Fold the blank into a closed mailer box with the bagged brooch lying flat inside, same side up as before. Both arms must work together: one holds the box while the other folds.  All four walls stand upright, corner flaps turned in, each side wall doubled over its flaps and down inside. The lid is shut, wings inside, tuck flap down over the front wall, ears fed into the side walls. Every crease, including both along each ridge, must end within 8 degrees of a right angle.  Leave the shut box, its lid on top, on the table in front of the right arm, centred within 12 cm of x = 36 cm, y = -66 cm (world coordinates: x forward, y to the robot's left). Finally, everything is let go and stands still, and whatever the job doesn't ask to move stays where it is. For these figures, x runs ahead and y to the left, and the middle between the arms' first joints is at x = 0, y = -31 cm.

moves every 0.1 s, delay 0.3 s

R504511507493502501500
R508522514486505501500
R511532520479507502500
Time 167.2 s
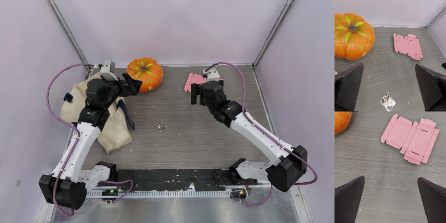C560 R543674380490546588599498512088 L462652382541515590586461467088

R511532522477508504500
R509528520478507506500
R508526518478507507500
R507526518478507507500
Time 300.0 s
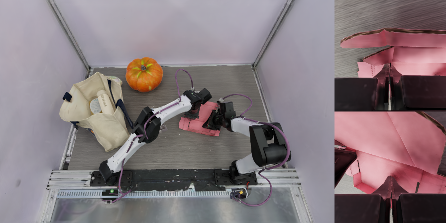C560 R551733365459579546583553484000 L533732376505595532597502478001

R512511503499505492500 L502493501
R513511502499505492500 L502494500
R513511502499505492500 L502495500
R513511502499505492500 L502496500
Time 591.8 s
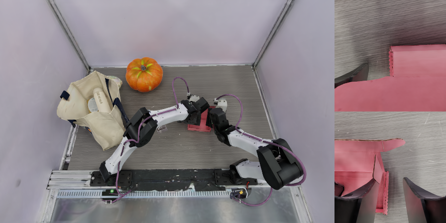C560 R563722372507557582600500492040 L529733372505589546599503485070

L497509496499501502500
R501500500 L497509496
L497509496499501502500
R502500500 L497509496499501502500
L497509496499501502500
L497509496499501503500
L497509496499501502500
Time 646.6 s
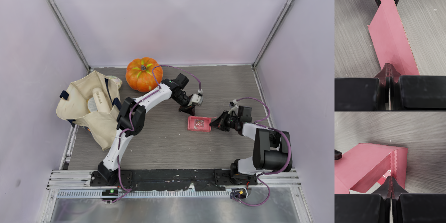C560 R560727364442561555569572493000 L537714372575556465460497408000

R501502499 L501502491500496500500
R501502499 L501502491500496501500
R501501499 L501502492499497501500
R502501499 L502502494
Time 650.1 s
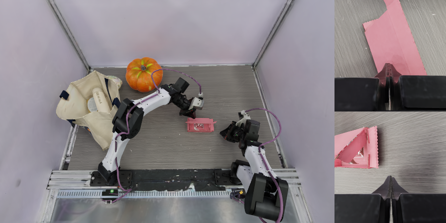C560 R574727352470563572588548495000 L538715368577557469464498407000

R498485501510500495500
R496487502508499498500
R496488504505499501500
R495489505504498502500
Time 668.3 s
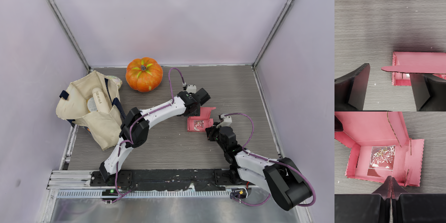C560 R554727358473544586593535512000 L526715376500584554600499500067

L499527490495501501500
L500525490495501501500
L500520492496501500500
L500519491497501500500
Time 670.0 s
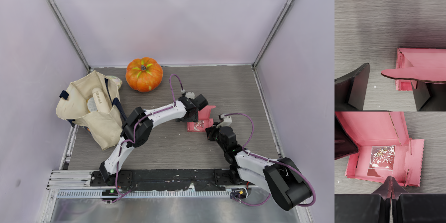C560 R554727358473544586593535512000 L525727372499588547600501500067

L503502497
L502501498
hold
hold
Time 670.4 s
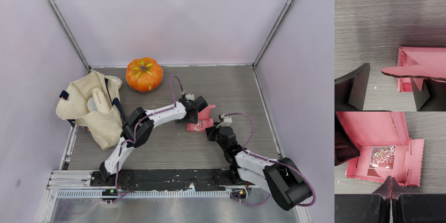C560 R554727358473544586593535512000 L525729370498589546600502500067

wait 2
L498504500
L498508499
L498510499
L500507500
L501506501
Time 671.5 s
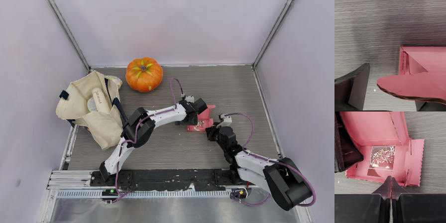C560 R554727358473544586593535512000 L524732369498589545600502499067

L500507500
L500506500
L500506500
L500506500
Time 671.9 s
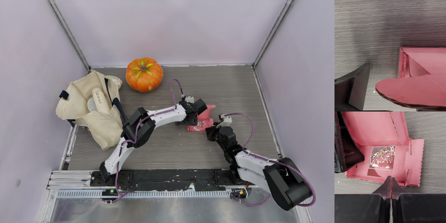C560 R554727358473544586593535512000 L524733369499589545600502499066

L500506500
L500506500
L500506500
R500498500 L500506500
R500496500 L500506500
R500492500 L500506500
R500488500 L500506500
R499489501 L500506500
R499490503 L500506500
R498492505 L500506500
R497490506 L500506500
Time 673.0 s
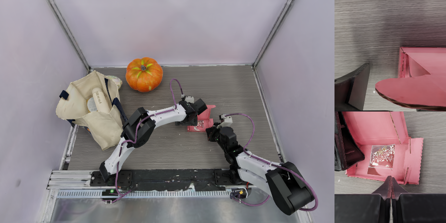C560 R554726357473544586593534512000 L524733369499589545600502499066

R497488507 L500506500
R497488507 L500506500
R497489507 L500506500
R498494504 L500506500
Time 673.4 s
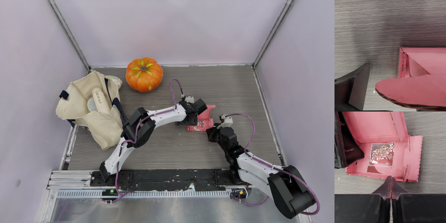C560 R555726356473545585593534512000 L524733369499589545600502499066

R499497502 L500506500
L500506500
L500506500
L500506500
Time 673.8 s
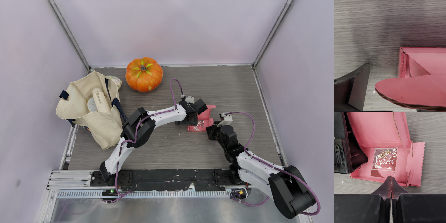C560 R554724358473544586593535512000 L524733369499589545600502499066

L500506500
L500506500
L500506500
L500506500
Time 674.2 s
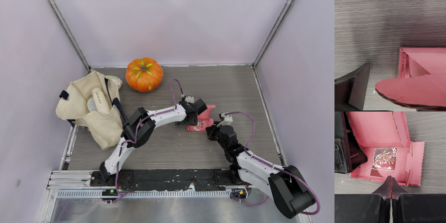C560 R554724357473544585593534512000 L524733369499589545600502499066

R500500498498501497500 L500506500
R499500495495501493500 L500506500
R499500492493502490500 L500506500
R501502490491503488500 L500506500
R506510488489505486500 L500506500
R509517487487506485500 L500506500
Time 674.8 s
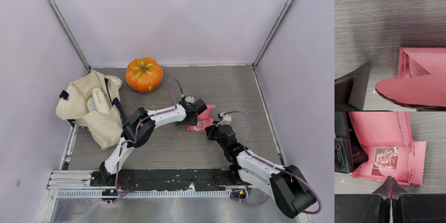C560 R552723357473546585594532512000 L524733369499589545600502499066

R510521487487507484500 L500506500
R510521488487507484500 L500506500
R510521491488507483500 L500506500
R510517495490508484500 L500506500
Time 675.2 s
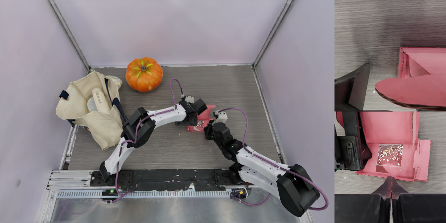C560 R550722355479554582597524510000 L524733369499589545600502499066

R510514498492507484500 L500507500
R509511498494507487500 L500506500
R510509500496505490500 L500506500
R511506501498504494500 L500506500
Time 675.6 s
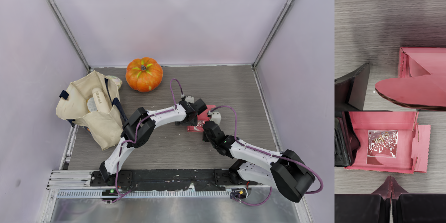C560 R550728353492567574600508504000 L524733369499589545600502499066

R510504502499503496500 L500506500
R509503502499503497500 L500506500
R508502502499502497500 L500506500
R508502502500502497500 L500506500
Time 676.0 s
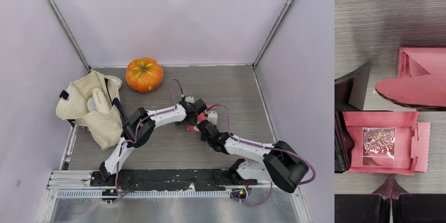C560 R550729353498569572600502501000 L524733369499589545600502499066

R508502501500502497500 L500506500
R507502501500502497500 L500506500
R507502501500502497500 L500506500
R507501501 L500506500
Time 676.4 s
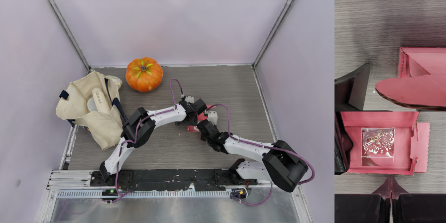C560 R551729354499569572600501501000 L524733369499589545600502499066

R505500500 L500506500
R504500500 L500506500
R502500499 L500506500
L500506500
L500506500
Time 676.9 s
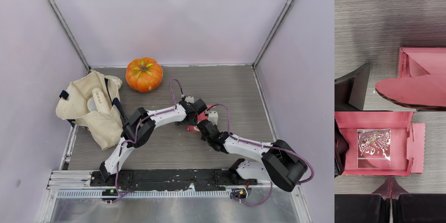C560 R552730354501569572600500499000 L524733369499589545600502499066

L500506500
L500506500
L500506500
R501500499500499502500 L500506500
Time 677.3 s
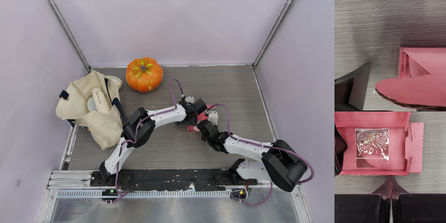C560 R553730354502569572600499499000 L524733369499589545600502499066

R503500499499499503500 L500506500
R505500499499499505500 L500506500
R506503497499498506500 L500506500
R503507495498497505500 L499506500
R501510494497496503500 L500506500
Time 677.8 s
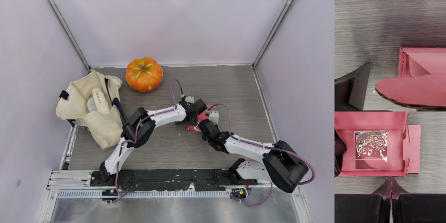C560 R554728355502568573600500497000 L524733369499589546600502499066

R497510495497496502500 L500506500
R497510496497497502500 L500506500
R497509497498497502500 L500506500
R497509497498498502500 L500506500
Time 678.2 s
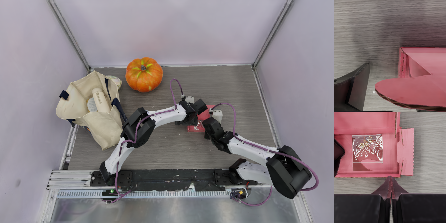C560 R555727355500568573600503497000 L524733369499589546600502499066

R496508497498498502500 L499506500
R496509497498498502500 L500506500
R496508497498498502500 L500506500
R497507497499498502500 L500506500
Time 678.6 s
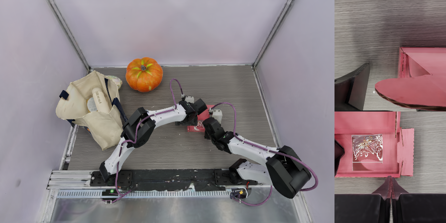C560 R556728355500569573600503498000 L524733369499589546600502499066

R498506497 L500506500
R500504497 L500506500
L500506500
L500506500
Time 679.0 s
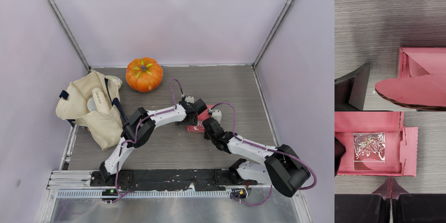C560 R555729355498569572600504499000 L524733369499589546600502499066

L500506500
L499506500
R503499495500500502540 L500506500
R505497491500500504540 L499506500
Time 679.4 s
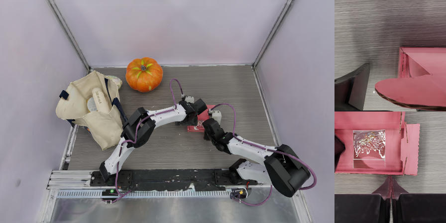C560 R554730355497570572600505500000 L524733369499589546600502499066

R509495490499500511540 L500506500
R511494492498499518509 L500506500
R513497492497499523505 L500506500
R510500490495496525500 L500506500
R504502492495493525500 L499506500
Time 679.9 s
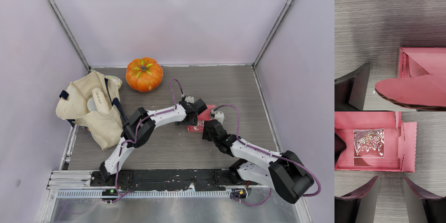C560 R556728354493568573599512499043 L524733369499589546600502499066

R500501497496491525500 L499506500
R497501500497490526500 L500506500
R495499503499489527500 L500506500
R489496512501489520500 L500506500
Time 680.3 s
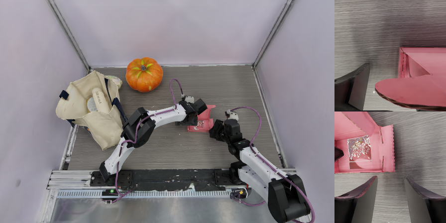C560 R564727354483566573594534492046 L524733369499589546600502499066

R485492520503489513500 L500506500
R483490518505489507500 L500506500
R487491519503492504500 L499506500
R490493518503495502500 L500506500
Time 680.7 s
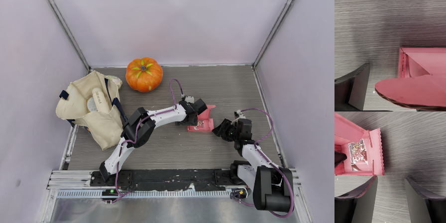C560 R567730355468563571584553490045 L524733369499589546600502499066

R492494518502496501500 L500506500
R493494517501497501500 L499506500
R494494515 L499506500
R493495514 L500506500
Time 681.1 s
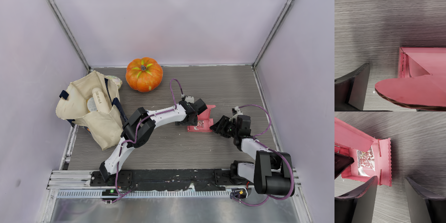C560 R565729360462561570582557495045 L524733369499589546600502499066

R492495513 L499506500
R492496514 L499506500
R493496513 L500506500
R495496511 L499506500
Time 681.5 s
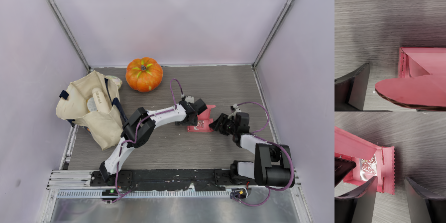C560 R564729363460561569582557497045 L524733369499589546600502499066

R497496508 L499506500
R498496506 L500506500
R498496506 L499506500
R498496505 L500506500
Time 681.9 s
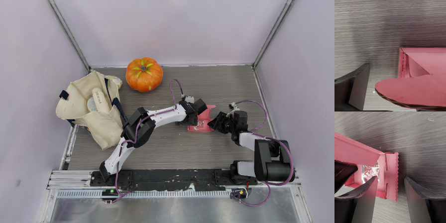C560 R562729365460560569582557498045 L524733369499589546600502499066

R498496505 L499506500
R498496505 L499506500
R498496504 L499506500
R498497502 L500506500
L500506500
L499506500
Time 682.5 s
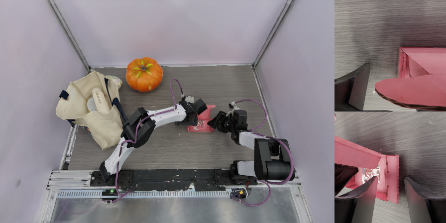C560 R562729366460560569582557498045 L524733369499589546600502499066

L499506500
L499506500
L500506500
L500506500
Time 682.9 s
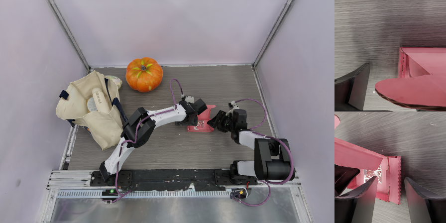C560 R562729367460561569582557497045 L524733369499589546600502499066

R498499500 L499506500
R495499500 L499506500
R494499501501500499500 L499506500
R494499501501500498500 L500506500
R495498502502501493500 L499506500
R496497502502501489500 L499506500
R496496503502501484500 L500506500
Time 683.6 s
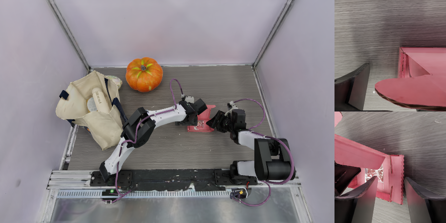C560 R560729366459561568582557498045 L524733369499589546600502499066

R498496504502502481500 L499506500
R500498503501502480500 L499506500
R501499503501502480500 L499506500
R503499503502502485500 L499506500
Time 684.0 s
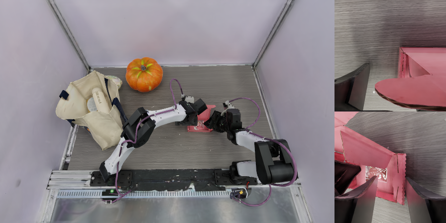C560 R557729366465564568587549499046 L524733369499589546600502499066

R504498503502501491500 L499506500
R505498503502501495500 L500506500
R504498503501500497500 L500506500
R503498502 L500506500
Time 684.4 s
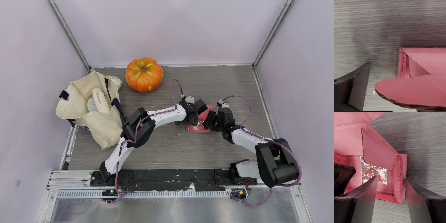C560 R556729366476570568594533499046 L524733369499589546600502499066

R503498502 L499506500
R503498502 L499506500
R502499501 L499506500
R501498501 L499506500
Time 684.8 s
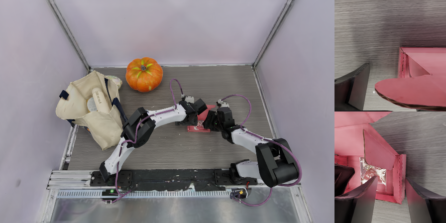C560 R556729366478570568595531499046 L524733369499589546600502499066

L499506500
L499506500
L499506500
L499506500
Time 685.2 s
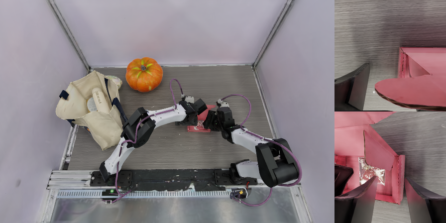C560 R557729366478570568595530500046 L524733369499589546600502499066

L499506500
L499506500
R502501501501498495500 L499506500
R505502501503495489500 L499506500
R507504501502495482500 L499506500
R507507500500496478500 L499506500
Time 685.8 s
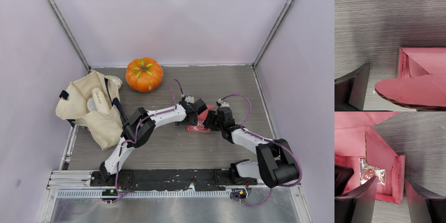C560 R557728366478570568595530500046 L524733369499589546600502499066

R505509500499497481500 L500506500
R507512499498499485500 L500506500
R508516496498501488500 L499506500
R506515496498501490500 L499506500
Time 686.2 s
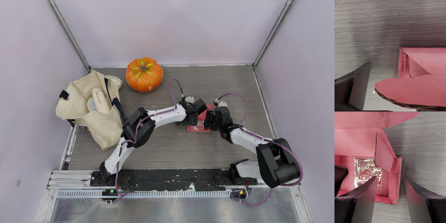C560 R557728367485570570598517505046 L524733369499589546600502499066

R503512496498500493500 L499506500
R503510497499500496500 L499506500
R503507498 L499506500
R502506498 L499506500
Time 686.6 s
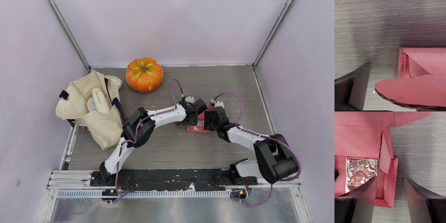C560 R559730367492572569600505505046 L524733369499589546600502499066

R501506498 L499506500
R501506498 L499506500
R501506498 L499506500
R501506497 L499506500
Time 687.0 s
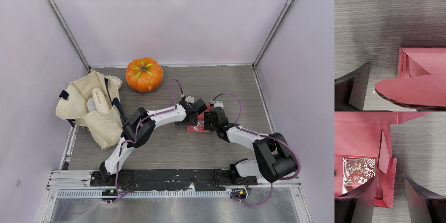C560 R559731367493572569600504505046 L524733369499589546600502499066

R501505497 L499506500
R501504496 L499506500
R500503497 L499506500
R500502498 L499506500
